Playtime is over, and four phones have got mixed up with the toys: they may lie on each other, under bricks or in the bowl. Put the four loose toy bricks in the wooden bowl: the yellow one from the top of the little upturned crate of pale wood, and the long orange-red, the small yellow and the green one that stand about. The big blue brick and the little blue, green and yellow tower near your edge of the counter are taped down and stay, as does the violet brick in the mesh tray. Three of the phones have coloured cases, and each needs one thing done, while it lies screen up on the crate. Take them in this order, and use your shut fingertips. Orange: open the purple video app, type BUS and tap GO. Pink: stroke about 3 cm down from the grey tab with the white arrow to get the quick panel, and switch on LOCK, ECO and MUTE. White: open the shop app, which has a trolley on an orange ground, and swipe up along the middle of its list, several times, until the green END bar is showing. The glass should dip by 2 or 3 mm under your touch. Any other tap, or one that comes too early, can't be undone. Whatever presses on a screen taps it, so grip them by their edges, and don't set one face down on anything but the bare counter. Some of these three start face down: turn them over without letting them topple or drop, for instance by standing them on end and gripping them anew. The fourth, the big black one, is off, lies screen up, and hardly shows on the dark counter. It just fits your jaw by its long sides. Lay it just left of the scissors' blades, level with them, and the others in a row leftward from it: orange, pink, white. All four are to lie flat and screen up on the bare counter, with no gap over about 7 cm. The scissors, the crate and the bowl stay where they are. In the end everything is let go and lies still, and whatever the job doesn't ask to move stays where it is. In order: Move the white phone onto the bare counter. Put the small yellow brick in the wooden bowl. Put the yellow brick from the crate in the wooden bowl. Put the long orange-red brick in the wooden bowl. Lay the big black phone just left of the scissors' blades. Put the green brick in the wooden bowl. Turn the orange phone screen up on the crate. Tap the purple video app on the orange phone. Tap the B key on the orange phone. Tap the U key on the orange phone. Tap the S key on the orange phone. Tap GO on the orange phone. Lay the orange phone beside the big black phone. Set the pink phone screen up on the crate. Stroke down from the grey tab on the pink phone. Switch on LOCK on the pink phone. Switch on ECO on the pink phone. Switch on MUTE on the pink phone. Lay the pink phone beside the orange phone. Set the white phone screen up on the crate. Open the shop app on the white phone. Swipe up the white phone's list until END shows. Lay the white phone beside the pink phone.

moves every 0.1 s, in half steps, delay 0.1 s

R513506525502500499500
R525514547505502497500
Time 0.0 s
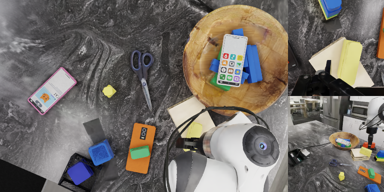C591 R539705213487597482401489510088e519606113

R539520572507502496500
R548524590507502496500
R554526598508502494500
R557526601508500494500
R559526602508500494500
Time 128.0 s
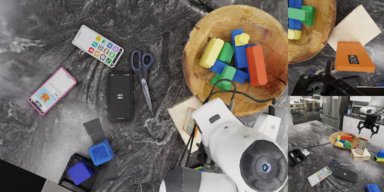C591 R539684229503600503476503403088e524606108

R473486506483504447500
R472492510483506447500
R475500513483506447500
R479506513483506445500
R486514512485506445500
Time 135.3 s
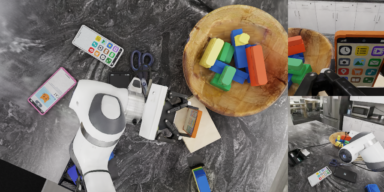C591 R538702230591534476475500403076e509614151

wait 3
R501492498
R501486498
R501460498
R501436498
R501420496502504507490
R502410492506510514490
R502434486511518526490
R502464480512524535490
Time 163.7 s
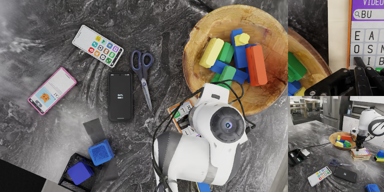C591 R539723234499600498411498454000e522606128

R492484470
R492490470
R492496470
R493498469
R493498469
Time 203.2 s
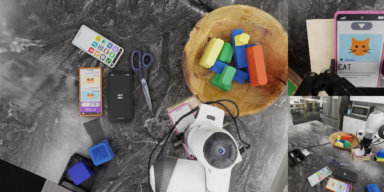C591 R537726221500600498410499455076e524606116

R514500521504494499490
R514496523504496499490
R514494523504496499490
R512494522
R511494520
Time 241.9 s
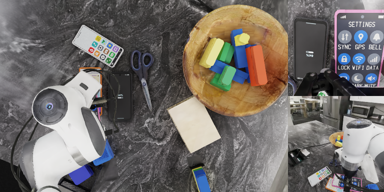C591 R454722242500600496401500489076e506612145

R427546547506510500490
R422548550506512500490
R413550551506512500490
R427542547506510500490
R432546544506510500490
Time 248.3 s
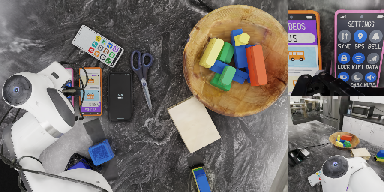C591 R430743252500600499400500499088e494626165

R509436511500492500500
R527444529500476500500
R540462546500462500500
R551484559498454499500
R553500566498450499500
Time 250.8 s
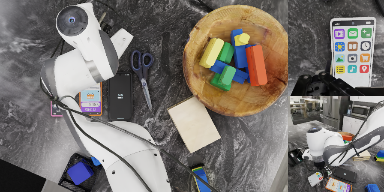C591 R462737289501600499445500416088e506639182

R495518515499492502500
R493512515499494502500
R492510514
R490510512
R491510510
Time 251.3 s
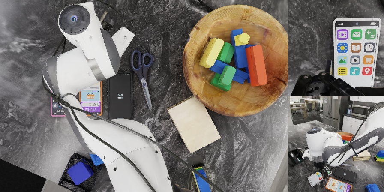C591 R463739290501600499447500415088e506640183

R493510508
R496508507
R498504506
hold
hold
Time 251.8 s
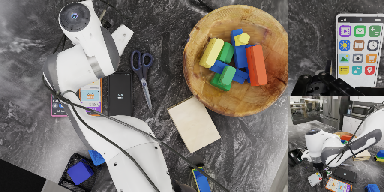C591 R462740291500600498448499415088e506642184

R499496498
R499498498
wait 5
R503498497
R503498497
R503498497
R503498497
R503498497
R503498497
R503498497
hold
hold
hold
R499506498
R497512497
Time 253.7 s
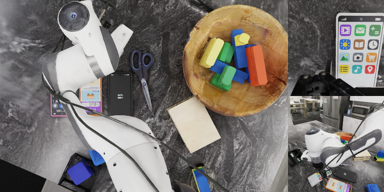C591 R462740291501600498448499414088e505642184

R494518498
R496516501
R495518503
R494520506
R493522508
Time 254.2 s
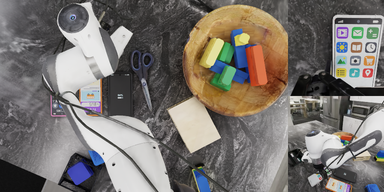C591 R462742289501600497449498414088e505642184

R493520510506504502500
R492516514506504502500
R492512514506502502500
R493510515
R493508515
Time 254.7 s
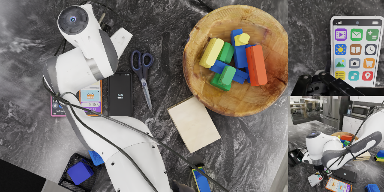C591 R461743289502600497448498414088e505642184

R494508513
R495508511
R496508507
R496506505
R496506505
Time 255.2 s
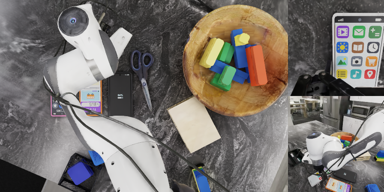C591 R461744290501600499448500415088e505642184

R499504504
R499502504
hold
hold
R499498504
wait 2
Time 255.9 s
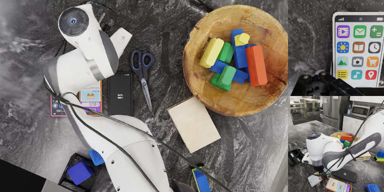C591 R461744290501600499448500415088e505642184

hold
hold
hold
hold
hold
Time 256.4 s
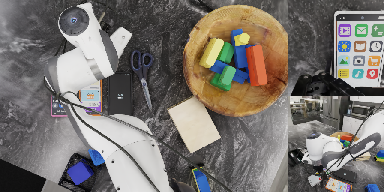C591 R461744291501600500448500415088e505643185

hold
R499498498498500499460
R499498496498500499460
R499500496498500499460
R499500496498500499460
R499500496498500499460
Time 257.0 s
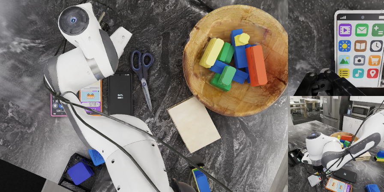C591 R461744291501600500448500415076e505643185

R499500496498500499460
R499500496
hold
hold
hold
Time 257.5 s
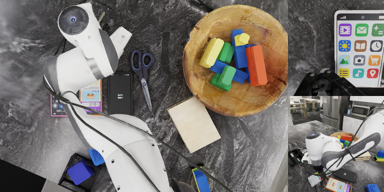C591 R461744291501600499448500415076e505643185

R501494498
R501488498
R503462497
R506438495
R529430480502506501490
R551428463504510501490
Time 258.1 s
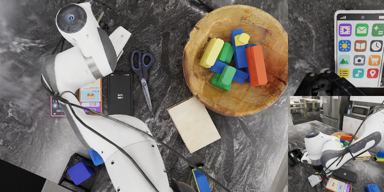C591 R461742290502600498448499415076e505642184

R564436446503512503490
R576446429501514502490
R579452419503516505490
R577458417503518505490
R561466431505514506490
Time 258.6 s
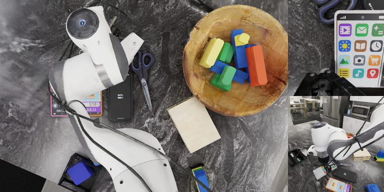C591 R472733284503600497442499418076e509632177

R561466431505514506490
R561466429506516506490
R569464425506518506490
R559468436506516506490
R564466434509516505490
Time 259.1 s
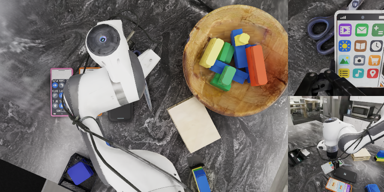C591 R482729273503600496436499423076e514623167

R567464432509516505490
R575464427509518505490
R560468439508516507490
R563466438508516507490
R566466434508514507490
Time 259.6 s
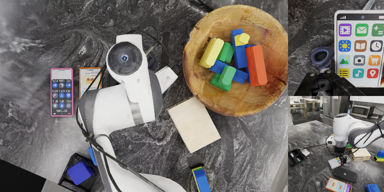C591 R493725263503600495430499428076e516616156

R573464430509516505490
R560468441509512505490
R562468439509512505490
R563468438510512507490
R571466432510512507490
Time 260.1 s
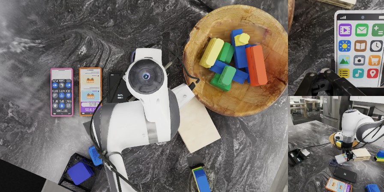C591 R504721254504600495424499435076e517611146

R559470443510510507490
R560470441511510505490
R561470437509512505490
R568468433509514505490
R557472442508510507490
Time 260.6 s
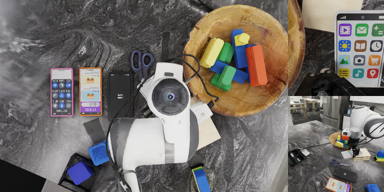C591 R516717245504600495420500440076e517608135

R558470438508510507490
R560468433508512507490
R566466426506514506490
R553470437506510506490
R553476435508510507490
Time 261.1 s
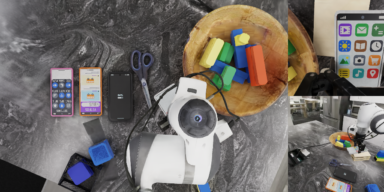C591 R528713235504600496415501447076e517606125

R556482431508512507490
R561488429506514506490
R545516442506510506490
R524538461506504506490
R509554478508502507490
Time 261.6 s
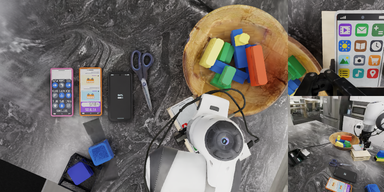C591 R538712226503600495412500453076e517606117

R503550490509500505490
R502546499511500505490
R505538504511500505490
R505534506509500505490
R505526506509500505490
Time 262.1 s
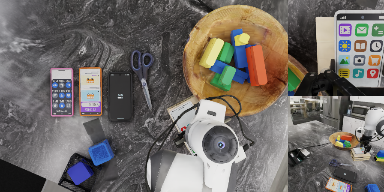C591 R538721223503600495412500453076e517606118

R506524508509500505490
R506522508509500505490
R506522508509500505490
R506522506509500505490
R506520506509500505490
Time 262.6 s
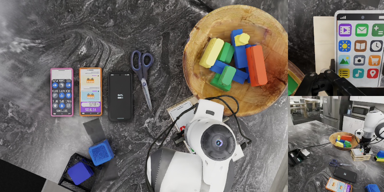C591 R538725223503600495412500453076e518606120

R506514506509500505490
R506508506509500505490
R506504506509502505490
R506502506509502505490
R506502502507502504490
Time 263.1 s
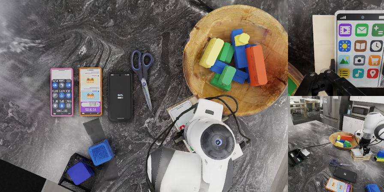C591 R538727224502600496412500453076e518606121

R504500499506500502490
hold
R499496498
R497494497
R497494497
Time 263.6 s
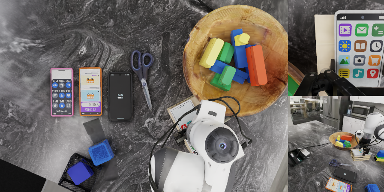C591 R539727224501600498412500453076e518606121

R499496498
hold
hold
hold
hold
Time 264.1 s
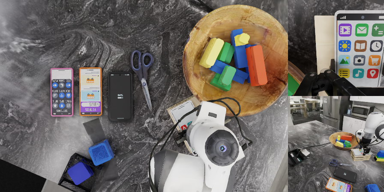C591 R539727223501600499412500453076e518606120

hold
R498506501
R498510501
R499512502
R499514502
R499512504
R501510504
R500508506
R500506506
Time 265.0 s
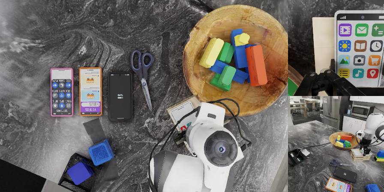C591 R539728223501600499412500453076e518606120

R500506506500500500514
R500506506500500500512
R500506506500500500512
R501506504499500502506
R499508504
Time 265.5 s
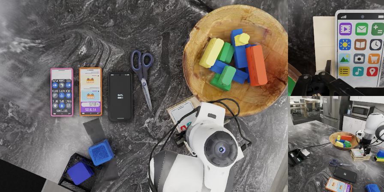C591 R539728223501600500412501453088e518606120

R499506504
R499504504
hold
hold
hold
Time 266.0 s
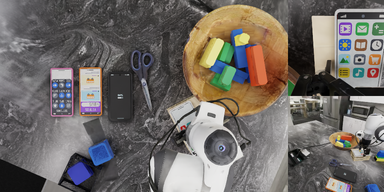C591 R539729223500600499412500453088e518606121

hold
R501486498
R501476498
R501460496
R500446492
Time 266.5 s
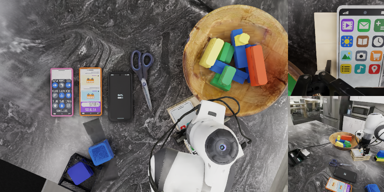C591 R539728225500600500412500453088e518606121

R492446479498500499460
R485448466498500499460
R481466459498500499460
R479480458498500499460
R479494458498502499460
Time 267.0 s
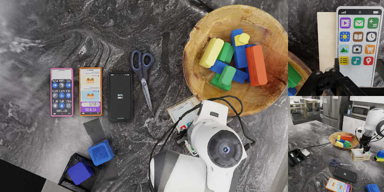C591 R538721225500600500412500453060e517606117

R481502459498502499460
R481504461498502499460
R483502466500502500466
R488498471500502500476
R491496476501502498486
